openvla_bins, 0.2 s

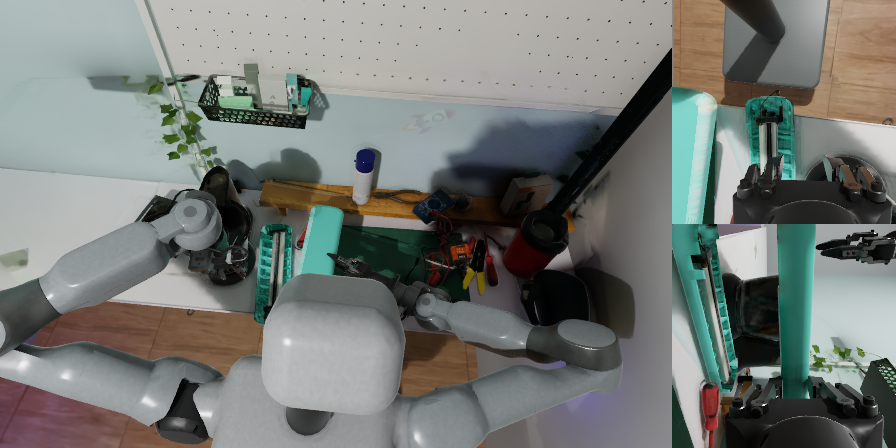R -15 93 1096, -87 -43 24, 2 -52 -86, 29. L -253 131 991, 4 49 87, -100 4 2, 47. Camera 1119, 2 -56 -83

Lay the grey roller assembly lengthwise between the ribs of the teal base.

106 128 137 126 131 117 0 127 128 128 128 127 128 134
